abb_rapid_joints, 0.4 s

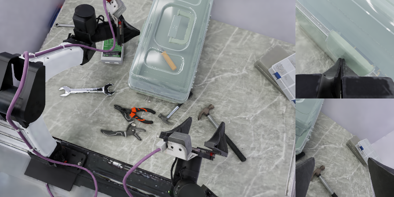R joints 67 65 29 34 64 -39, 254 -119 245, 100 5 -1, 4 -77 64, 89. L joints 0 118 68 33 46 -2, 520 176 124, 66 -73 -19, -69 -68 25, 0. Camera 160 16 763, 20 6 -98, 33 -95 1
T_ROB_R: MoveAbsJ [67.2,65.1,29.5,34.3,64.0,-39.2], vmax, fine, tool0;
T_ROB_R: g_MoveTo 88.6;
T_ROB_L: MoveAbsJ [-0.4,118.1,68.5,32.5,46.2,-2.1], vmax, fine, tool0;
T_ROB_L: g_MoveTo 0.0;

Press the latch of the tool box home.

T_ROB_L: MoveAbsJ [1.0,117.5,67.6,32.0,48.7,-1.3], vmax, fine, tool0;
